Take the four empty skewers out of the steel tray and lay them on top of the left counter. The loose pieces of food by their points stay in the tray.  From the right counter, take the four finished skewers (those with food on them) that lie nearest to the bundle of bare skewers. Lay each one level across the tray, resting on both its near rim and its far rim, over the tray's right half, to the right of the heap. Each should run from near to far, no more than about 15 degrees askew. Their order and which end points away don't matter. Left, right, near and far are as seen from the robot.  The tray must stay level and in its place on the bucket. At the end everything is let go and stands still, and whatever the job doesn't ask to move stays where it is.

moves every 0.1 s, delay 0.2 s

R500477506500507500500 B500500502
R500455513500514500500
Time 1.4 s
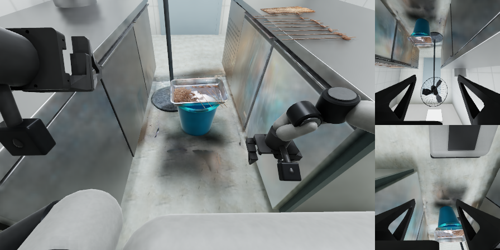C546 R566614323501600499400501502089e626542266 L457534318498560580400501498089e417558235

R502441519502516499500
R503442519502516498500
R502466511501510498500e497472500
R501488504501503499500e498485500
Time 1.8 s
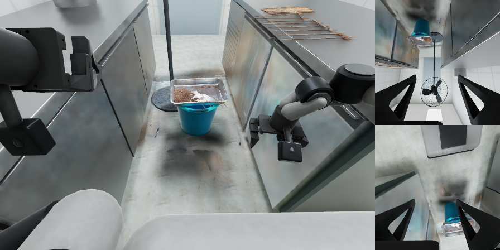C546 R565595328499600498403499524089e626534266 L457534318498560580400501498089e417558235

R502500502
R503499505
R502501503
R502501503
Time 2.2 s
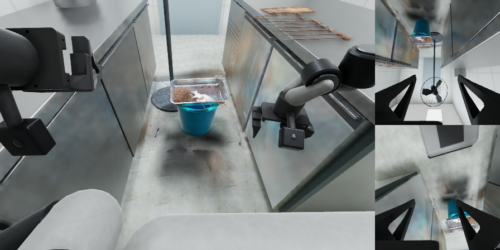C546 R565592328500600499403500525089e625529266 L457534318498560580400501498089e417558235

R501501502
hold
Le501491488
Le502484480
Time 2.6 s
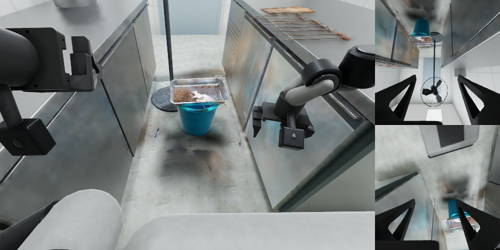C546 R565592329500600499403501526089e625529266 L457534317498559581400500497089e418557233

L501506501e504484479
L501507502497501499500e506485482
R500498499 L501494501e507481482
R498496499 L500486501e508477480
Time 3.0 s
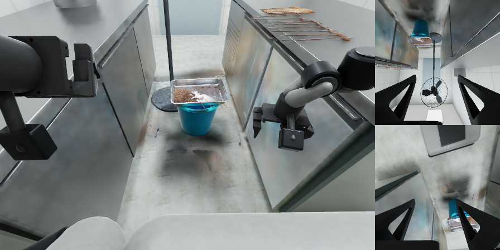C546 R566593330501600500404501526089e626528266 L457538317498562578400500498089e419554228

R499499499 L501494500e510477477
R499501498
R500502499
R500504500 L500503500
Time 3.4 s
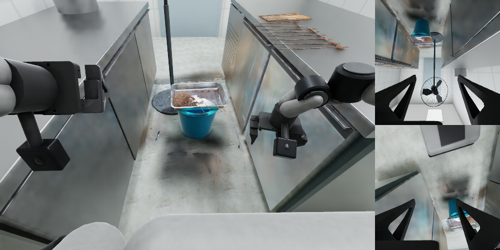C545 R562600328501600499403501525089e622533266 L454543315498560580400500497089e418558221

R500506500 L500505501
R500505500 L501505500
R500503500 L501503500
hold
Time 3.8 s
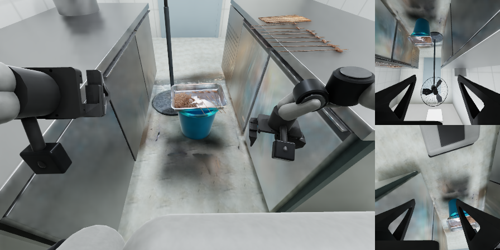C545 R560604328501600499403501526089e620536266 L452547316498560580400500498089e416560220

hold
hold
Le500499500
L500498501e499499502
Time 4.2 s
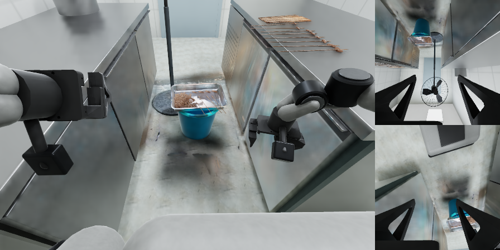C545 R560604328501600499403501526089e620536266 L452547316498560580400500498089e416560220

L499497503500500498500e499499504
L499496506e498499506
L498495508500500496500e497500508
L498493509501500496500e496500510
L497491511501500495500e496500512
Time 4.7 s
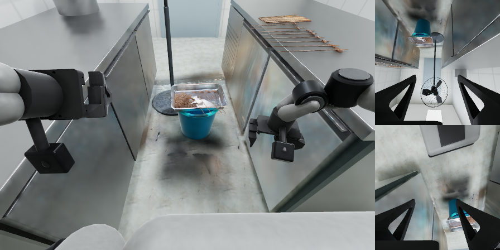C545 R560604328501600499403501526089e620536266 L452547318501561579400503498089e415560222

L497489512501501495500e495499514
L496488514501501494500e495498516
L497486515501501494500e494497517
L498486516501501493500e494496518
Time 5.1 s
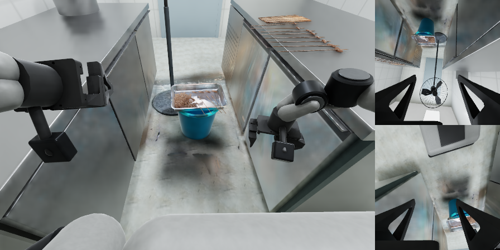C545 R560604328501600499403501526089e620536266 L451546322507561579401511500089e414561226

L499485517501501493500e494496520
L500485518500502493500e494494522
L501482518500502493500e494492523
L501481519500502493500e494491523
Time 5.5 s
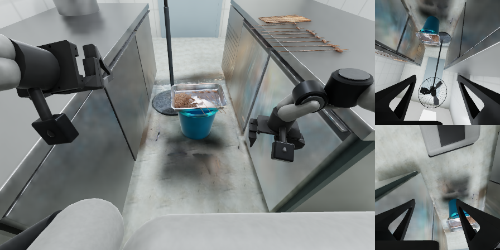C545 R560604328501600499403501526089e620536266 L451543328515561578402522502089e412560233

L504481519500503493500e494489523
L505481519499503493500e494488524
L507480519499503493500e495486524
L508479519498503494500e495484524
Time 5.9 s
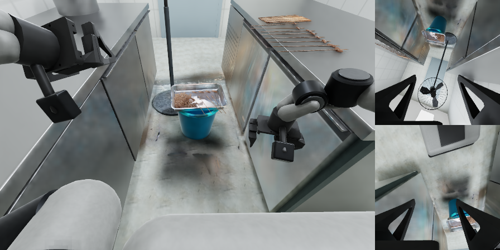C545 R560604328501600499403501526089e620536266 L453538336525560576406533505089e409557242

L509479518498503495500e496481524
L510479517498503495500e497480523
L512479516497503496500e498478522
L513480515496503496500e498476521
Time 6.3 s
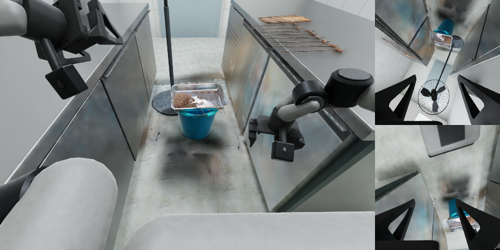C545 R560604328501600499403501526089e620537266 L458533343535561571409542509089e408551251

L514479513497503497500e499474519
L515480511496503497500e500473517
L517482510495503498500e501472516
L517482508495503499500e502471514
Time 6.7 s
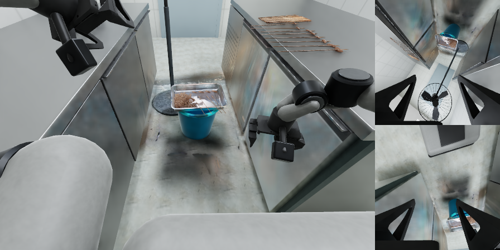C545 R560604328501600499403501526089e620537266 L464529348543564564413548510089e407543258

L516483506496502500500e503470511
L515485504495502501500e504470508
L516489502494502502500e505469507
L515489500495501502500e505469504
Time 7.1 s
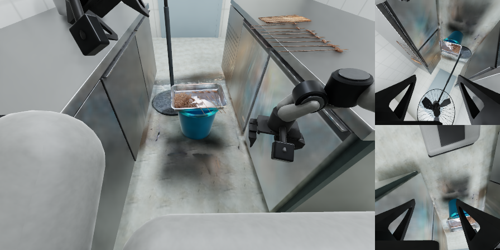C545 R560604328501600499403501526089e620537266 L472526350547569555415551510089e408533263

L514490498495500503500e506470501
L512494497494499503500e506470499
L510496495495499504500e507470497
L508498494495499505500e507471494
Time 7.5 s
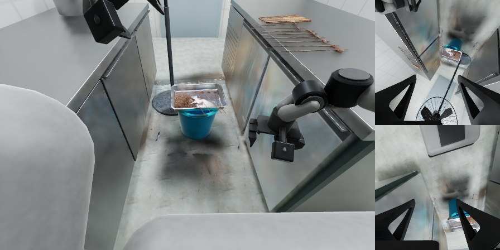C545 R560604328501600499403501526089e620537266 L480526350547575546414550506089e411522265

L506500493494498505500e508472493
L504500492495497505500e508473491
L502501490495497506500e508475489
L499504490495496506500e508477488
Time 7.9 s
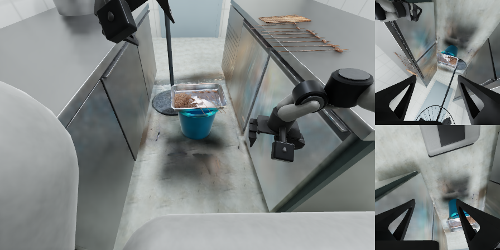C545 R560604328501600499403501526089e620537266 L484529346542582538411545500089e414513263

L497505490496496506500e508478486
L495506489496496506500e508479485
L492506490496495506500e508481484
L491505490497494506500e507483484
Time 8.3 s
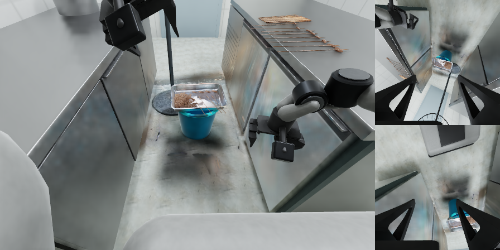C545 R560604328501600499403501526089e620537266 L484534341534589532408538493089e417505259

L489507490497494506500e507485483
L487508489497494506500e507487483
L486508490497494506500e506488484
L485507490497494505500e506490484
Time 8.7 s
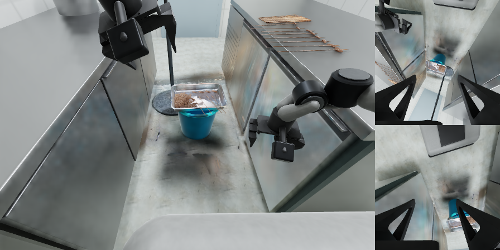C545 R560604328501600499403501526089e620537266 L482540336526593527406531484089e419500253

L485507491497495505500e506491485
L485506491498495505500e505492485
L486505492499495505500e504493486
L486505492499495504500e504495487
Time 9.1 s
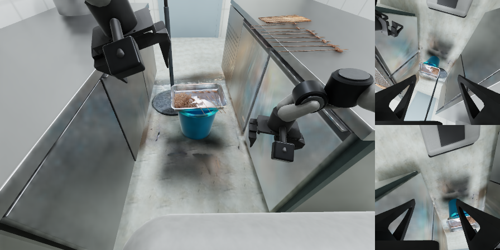C545 R560604328501600499403501526089e620537266 L477544331519595524406524477089e422497248

L486505493499495504500e503495488
L487504495499496503500e503496489
L488502496499496503500e503497491
L490501497499497502500e502497493
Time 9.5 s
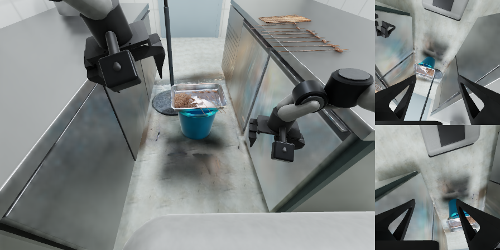C545 R560604328501600499403501526089e620537266 L474548328513597522406520472089e423495244

L492500497500498502500e501498494
L493499499e501498495
L496499499e501498497
L497498500
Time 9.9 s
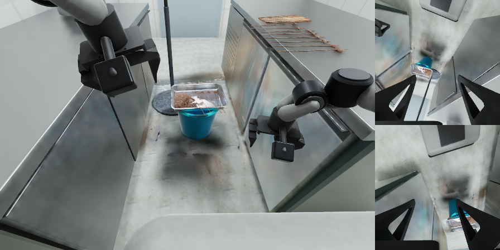C545 R560604328501600499403501526089e620537266 L472549327511597522406517470089e424495242

L496498501
L496498500
L496498500
L498498500
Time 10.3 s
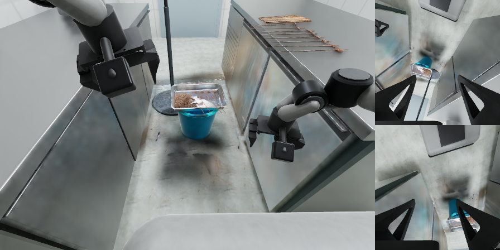C545 R560604328501600499403501526089e620537266 L471549327511597522406517469089e424494242

L498499500
hold
hold
R500498501e500498500
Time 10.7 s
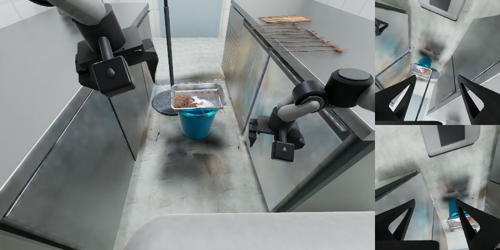C545 R560604328501600499403501526089e620536266 L471549327510597522407517469089e424494241

R501495503500501500500e499495501
R501490507501503500500e499491502
R502484512502505499500e498486503
R502480513501507500500e496482504
R503476516501509499500e495479504
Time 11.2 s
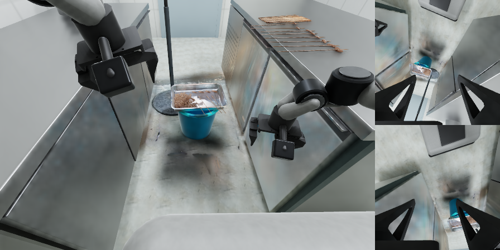C545 R561603330502600499404502529089e619534267 L471549327510597522407517469089e424494241

R505472518502510499500e494476504
R506469518503510498500e493473502
R508467518503512497500e492470501
R509465517503513496500e490468499
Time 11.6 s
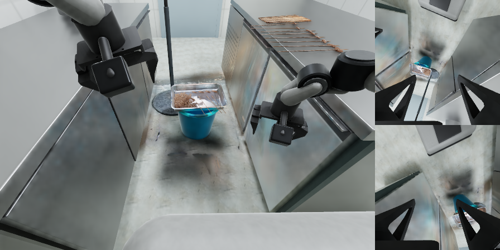C545 R563595335503600500409503542089e617526267 L471549327510597522407517469089e424494241

R512463516503513496500e489467497
R515461515504514495500e489466493
R518461513505515494500e488466490
R519460511505515494500e487467488
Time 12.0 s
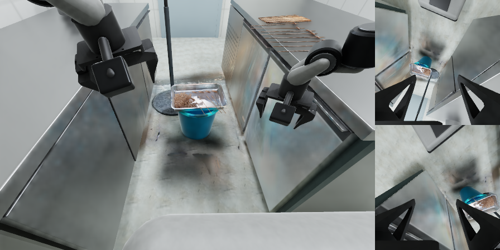C545 R568584341508600501419506559089e613514266 L471549327510597522407517469089e424494241

R522459509506516494500e486468485
R525458507506516493500e486469483
R526458504507516493500e486472481
R527458503507516494500e487475480
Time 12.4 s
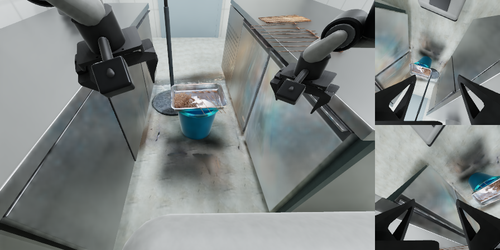C545 R578571343517598504435508576089e608503261 L471549327510597522407517469089e424494241

R527459501507516495500e487478479
R527462499507515495500e488481480
R523465497507513495500e489484481
R520468497506511496500e491487483
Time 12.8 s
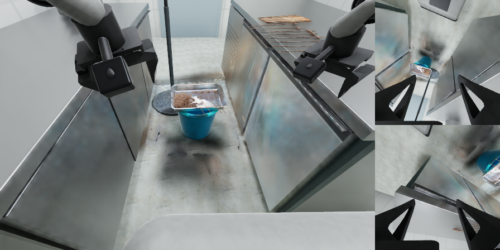C545 R589558344526596508454505589089e604495254 L471549327510597522407517469089e424494241

R517473496505509497500e493490486
R513479496504507498500e495493489
R507488497502505499500e497495493
R502493498e498497497
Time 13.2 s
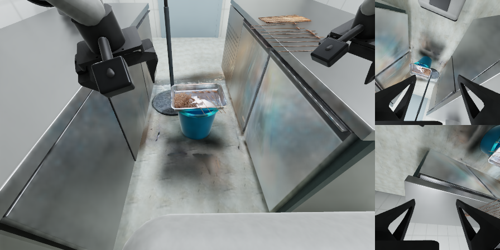C545 R597548343532594512466500594089e601491248 L471549327510597522407517469089e424494241

R499497498
R499498498
R499499498
R499499498
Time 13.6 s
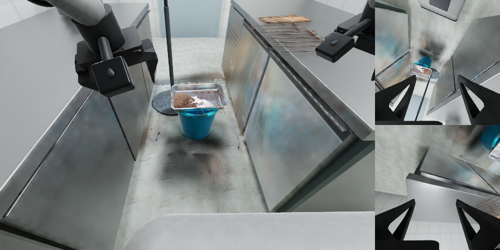C545 R597547343532594512467499595089e601490247 L471549327510597522407517469089e424494241

hold
hold
hold
B505501500
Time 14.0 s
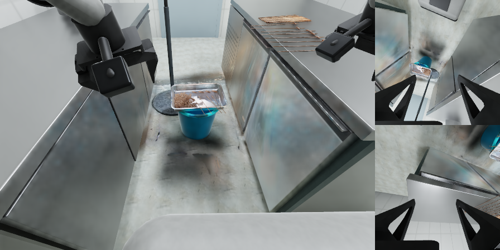C545 R597547342532594512468499595089e600490248 L471549327510597522407517469089e424494242

B510502500
B515502500
B518503500
B519504500
B519504500
B519504500
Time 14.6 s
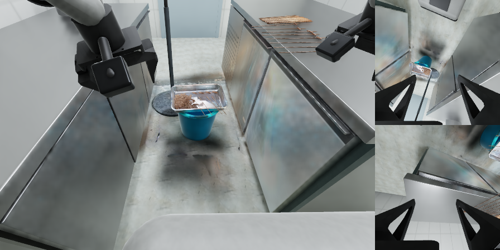C546 R598548342532594512468499595089e601491247 L471550327510597522407517469089e424496241

B519504500
B519504500
B519504500
B519505500
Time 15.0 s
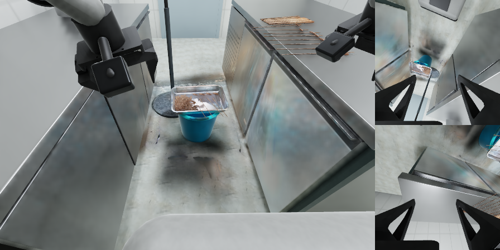C545 R597546345532594512468499595089e600489250 L471548329510597522407517469089e424494244

B519505500
B518505500
B518504500
B518504500
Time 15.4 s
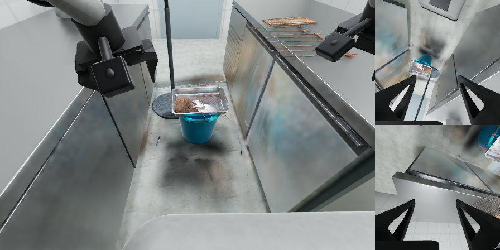C546 R599548341532594512468499595089e602492245 L472550326510597522406517469089e425496240

B519504500
B519504500
B519504501
B519504501
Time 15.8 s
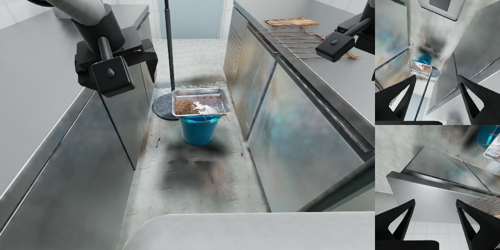C546 R597547341532594511469499595089e600491245 L470549326511597522406517470089e423495241

B519504500
B519504500
B519504500
B519505500
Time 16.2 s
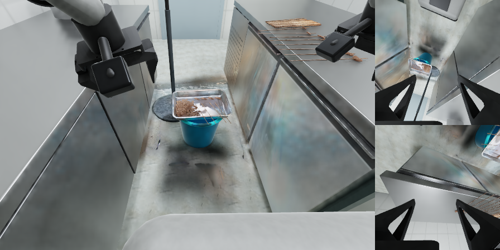C545 R596544346532594512468499595089e599487251 L469546331510597522407517468089e423491245

B519505500
B519505500
B519504501
B519504500
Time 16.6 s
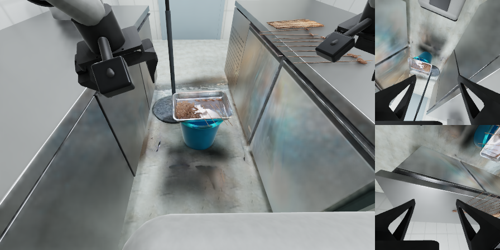C545 R602545344532594512469499595089e605488248 L475547329510597522406517469089e428493243

B518504500
B518504500
B518504500
B519504500
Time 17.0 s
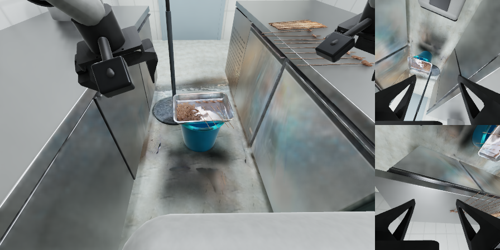C546 R600548342532594512468499595089e603491247 L473550327510597522407517469089e426495241

B519504501
B519504501
B519504500
B519505500
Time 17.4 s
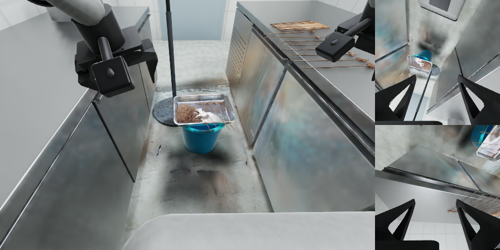C544 R595547344532594512468499595089e598490249 L468549329510597522407517469089e421495243

B519505500
B519505500
B519504500
B519504500
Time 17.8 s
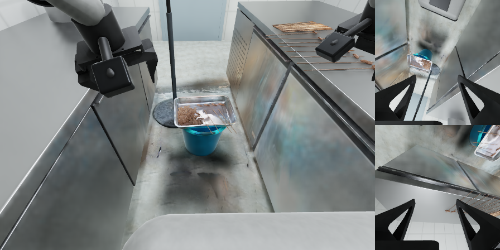C546 R597547343532594512468499595089e600491248 L470550327510597522407517468089e424495241

B519504501
B519504500
B518504500
B518504501
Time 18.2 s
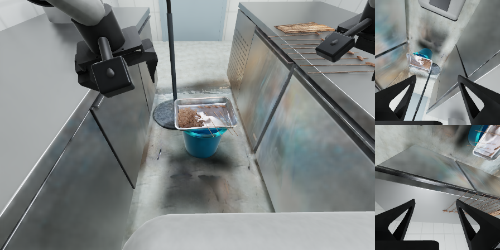C545 R597544343532594512468499595089e600488247 L470547327510597522407517468089e424492241

B518504500
B519504500
B519504500
B519505500
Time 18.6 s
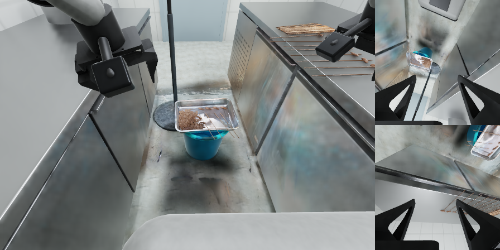C545 R595545343532594512468499595089e599489248 L469548327510597522407517469089e422493241

B519505500
B519505500
B519504501
B519504500
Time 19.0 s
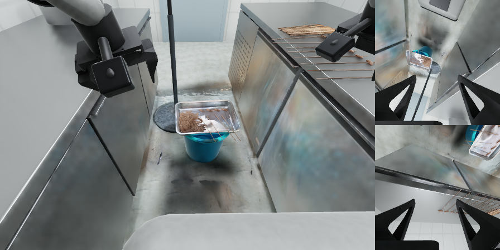C546 R597545341532594511470499595089e599489245 L470547327511597522406517470089e422493242

B519504500
B519504500
B519504501
B519504500
